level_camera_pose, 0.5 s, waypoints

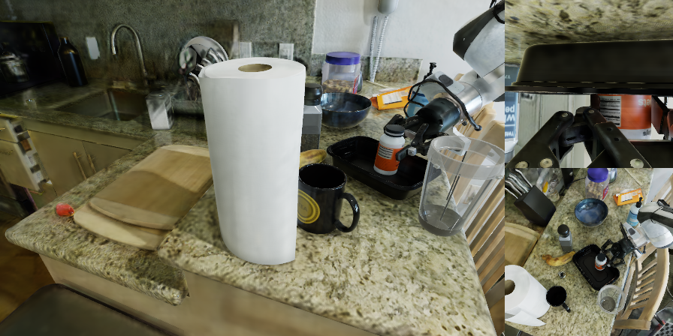R 302 317 579, -83 41 -38, 42 -1 -91, 50. Camera 373, -1 53 85, 100 2 0
R575579395417541462542499409050

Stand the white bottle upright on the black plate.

R575579395417541462542499409070
